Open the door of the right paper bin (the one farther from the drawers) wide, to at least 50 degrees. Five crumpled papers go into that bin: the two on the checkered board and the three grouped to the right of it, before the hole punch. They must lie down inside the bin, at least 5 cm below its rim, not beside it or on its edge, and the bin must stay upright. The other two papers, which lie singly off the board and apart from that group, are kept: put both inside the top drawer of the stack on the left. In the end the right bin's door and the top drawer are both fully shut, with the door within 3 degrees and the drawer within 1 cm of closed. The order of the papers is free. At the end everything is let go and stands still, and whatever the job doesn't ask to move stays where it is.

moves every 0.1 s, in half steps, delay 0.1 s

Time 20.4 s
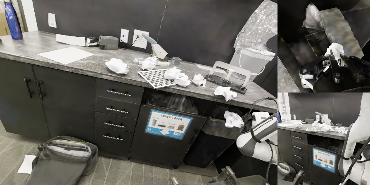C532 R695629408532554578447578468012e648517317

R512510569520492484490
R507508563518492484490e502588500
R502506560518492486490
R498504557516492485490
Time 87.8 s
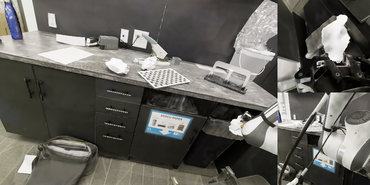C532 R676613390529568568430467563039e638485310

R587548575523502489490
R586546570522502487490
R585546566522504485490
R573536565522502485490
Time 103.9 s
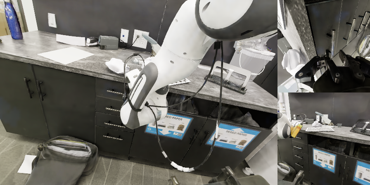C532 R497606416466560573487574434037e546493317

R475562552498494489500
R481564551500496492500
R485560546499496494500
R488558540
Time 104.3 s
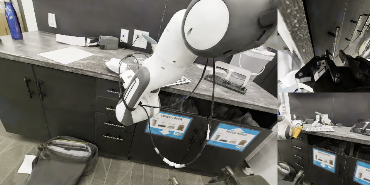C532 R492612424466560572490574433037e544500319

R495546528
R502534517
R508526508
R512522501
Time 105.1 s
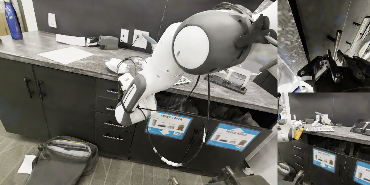C532 R491618428467561572493574433021e543508321

R499498496500500502484
R499498498500500502488
R499498498500500502488
R499498498500500500488
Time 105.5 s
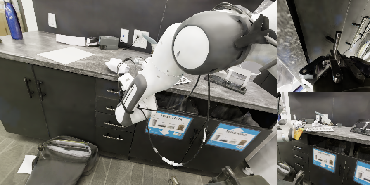C532 R491619428467562571493574433013e543508321

R499498498
R499498498
R499498498
R499498498
R499498498
R499498498
R499498498
R499498498
R499498498
R499498498
R499498498
R499498498
R497498479498500501490
R495498460495500503490
R490498421491500504490
R487498384485498504490
R482498345480498505490
R480498320476496506490
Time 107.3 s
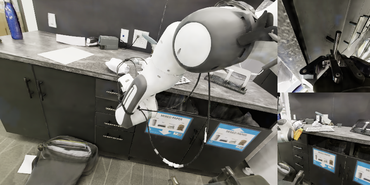C532 R491619424466562570493573432013e543506320

R479498306474496506490
R478498301472496506490
R477498299472496506490
R479498299472496506490
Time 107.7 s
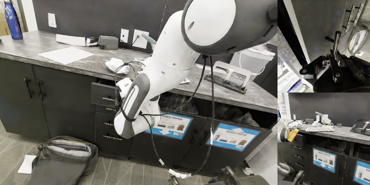C532 R489619405463567564491566426013e542497316

R478498301472496506490
R478498301474496506490
R478498303476496505490
R479498306478496505490
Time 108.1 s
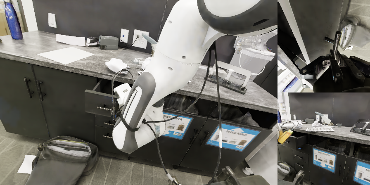C532 R487619386460571557490559420013e542490312

R479498316483496502490
R480496326487496503490
R484496354491496502490
R486496379494496501490e470480445
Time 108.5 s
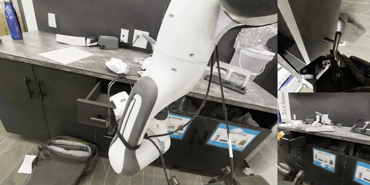C532 R484619366458574552490553416013e540485306

R490496413e477484457
R492496440
R496496458
R495496468
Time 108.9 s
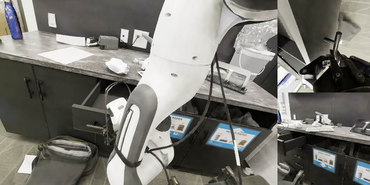C532 R483619354457575550490552415013e537484301

R497496470498498500531
R497496470498498500531
R497496470498498500530
R501494480500500500522
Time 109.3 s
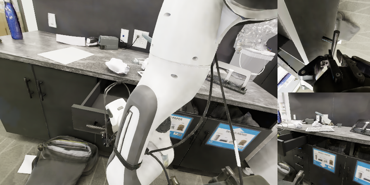C532 R482619352456575550490551415026e537484301

R505494489500500498513
R507492498502502499505
R509490504
R507490504
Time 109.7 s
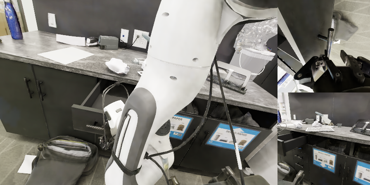C532 R482619350456575549491550414043e536483299

R505492505
R502494507
R501496506
R501500506
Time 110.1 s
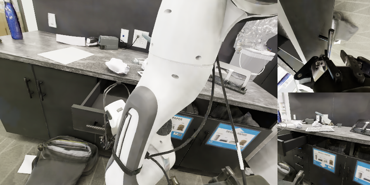C532 R483618350457575550490551414043e536482299

R499500504
hold
hold
hold
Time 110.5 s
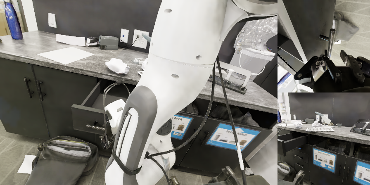C532 R483618350457575550491551415043e536482299

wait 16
R508492492
R514480483
R523466475
R528454468498500500500
R535434467495504503540
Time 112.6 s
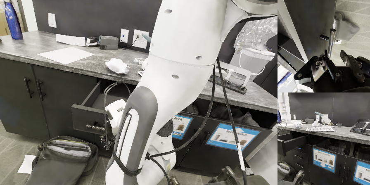C532 R483617350456574551490552415043e537481299

R537418468495506505540
R542390481492516517540
R545368494488526524535
R552348525483540537526
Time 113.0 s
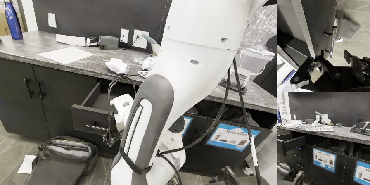C532 R486609348456573552487552415062e540476296

R556336551479550546517
R567344582473560553509
R574360600466566556500
R584388619460570556500
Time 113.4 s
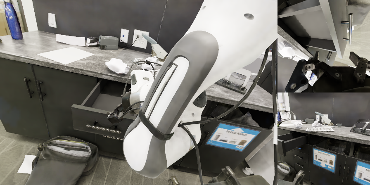C532 R493585361453565560451537421088e556462293

R588410630458570556500
R587432642456570553500
R584448656457570551500
R579458665458568547500
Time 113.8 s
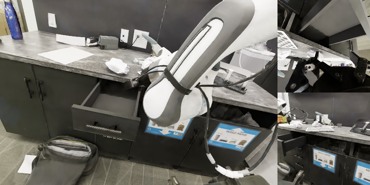C532 R507572383459564565418505443088e570456293

R574464670461566544500
R569470675461562540500
R563478680464560539500
R560484685462558536500
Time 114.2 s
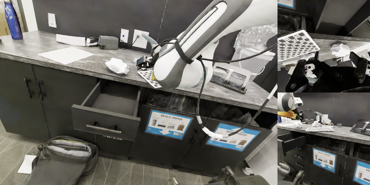C532 R521565410467568566405478476088e578456297

R559488689462556536500
R556488684462554536500
R552488677464550537500
R543490654469542534500
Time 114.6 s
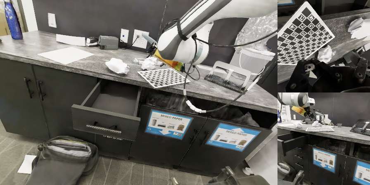C532 R534561437474574562408461509088e582461306

R535492634473536528500
R525496603478528522500
R518498578484522517500e505548548
R505502547487514511500e505532532
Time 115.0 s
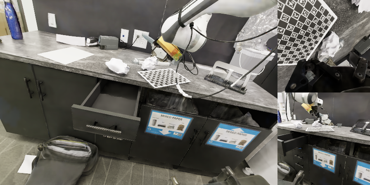C532 R541558456475577558418451529088e583469315

R498506524490508506500
R494506509493504502500
R492506500494502501500
R493506496494502501500
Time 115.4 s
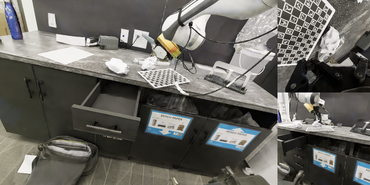C532 R542558461474577558421448534088e584472318

R495506495494502501500
R497504495
R499502498
hold
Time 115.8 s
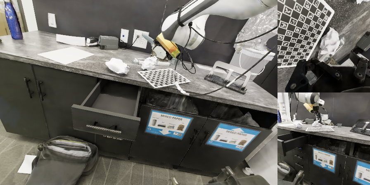C532 R541558461474578556422449535088e584472319

hold
hold
hold
R496514509
R489528518499498498500
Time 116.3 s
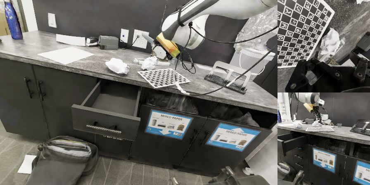C532 R542559461475579556422449536088e584473319

R484548533
R477562546
R473564551
R475560552
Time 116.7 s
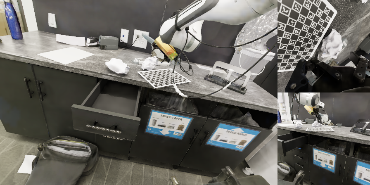C532 R540565464474580554421450536088e583477323

R478550548
R481540543
R484534539
R485530536
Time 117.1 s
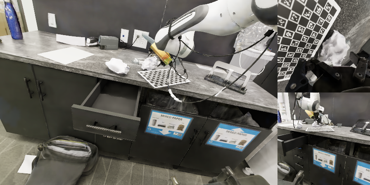C532 R537573469474580554421450536088e581485328

R490520526
R491510518
R495502511
R496498507
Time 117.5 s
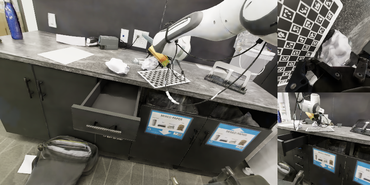C532 R536577472474580555421449536088e580491331

R497496503500500498460
R497498503501500496460
R498500501500500498460
R498502500500500498460
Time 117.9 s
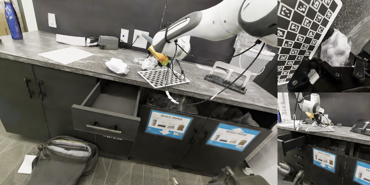C532 R536576473474579555421450535073e580491331

R500504500500500500460
R505508497500500500460
R507508498500500500460
R507508498500500500460
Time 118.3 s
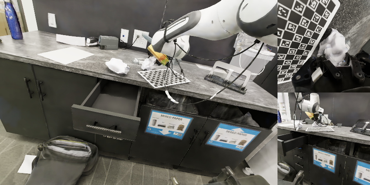C532 R535575473474579555421450535054e579491331

R507508498500500500460
R505508497500500500460
R505508497
R505508497
R505508497
R505508497
R505492495
R506478493
R508444483
R511412472
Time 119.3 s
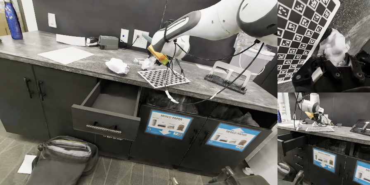C532 R535575474475579556421450535053e579491330

R510392459
R509386445
R508406440
R508426440
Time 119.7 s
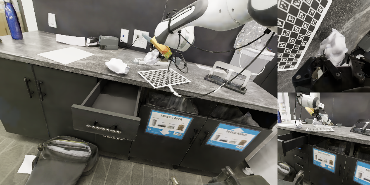C532 R537563473475578557421450534053e580485327

R506456450
R502474459
R500486467
R496488472
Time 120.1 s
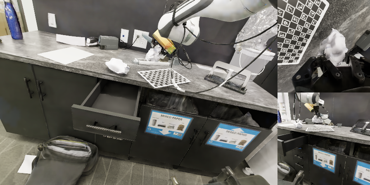C532 R538557469476579556420450535053e581479324

R497486477
R497482479
R496482481
R496486485
